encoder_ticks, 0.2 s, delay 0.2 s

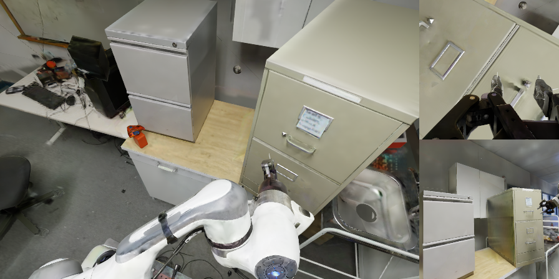R joints 0 -16 -44 -99 44 122 -5, 495 -382 537, 89 11 -45, 34 51 79, 38. Camera 96 -345 1110, 58 25 -77, 40 -92 0
2048,1865,1544,925,2547,3439,1991,38

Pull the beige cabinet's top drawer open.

2018,1966,1548,1041,2539,3445,2299,38
